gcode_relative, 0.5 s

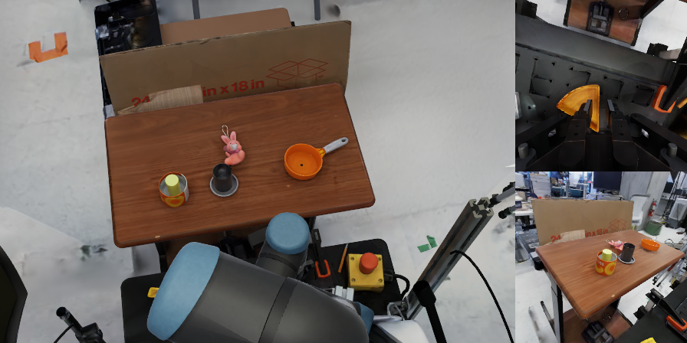R 325 -32 23, 0 -1 -100, 30 -95 1, 20. Camera -124 81 1364, 48 -6 -88, -13 -99 0

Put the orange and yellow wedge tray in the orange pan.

G91 G1 X0.5 Y0.5 Z-4.7
